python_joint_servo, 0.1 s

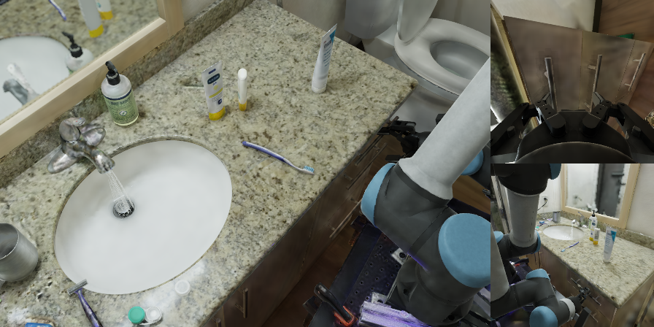R joints -286 -52 142 -151 -37 -29, 244 -354 -121, 85 6 -52, -52 8 -85, 85. Camera 144 503 921, 31 -48 -82, -84 -54 0
arm.servo_j([-4.994, -0.914, 2.487, -2.632, -0.643, -0.501])
arm.gripper.move(0.085)

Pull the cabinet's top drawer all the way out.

arm.servo_j([-4.993, -0.991, 2.506, -2.668, -0.762, -0.407])
